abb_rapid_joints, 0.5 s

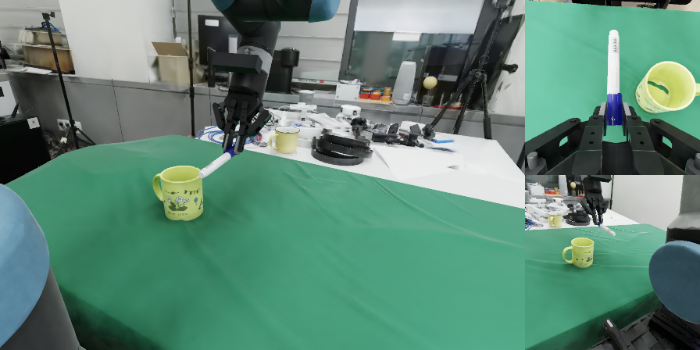R joints -186 -71 99 -89 -93 -187, 463 72 163, -48 -1 -88, -3 100 1, 16. Camera -22 -206 352, 83 36 -42, 41 -91 4
MoveAbsJ [-186.1,-71.4,98.8,-88.6,-93.1,-187.1], vmax, fine, tool0;
g_MoveTo 15.9;

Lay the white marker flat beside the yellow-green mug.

MoveAbsJ [-187.0,-69.9,97.7,-86.4,-93.6,-186.1], vmax, fine, tool0;
g_MoveTo 0.0;
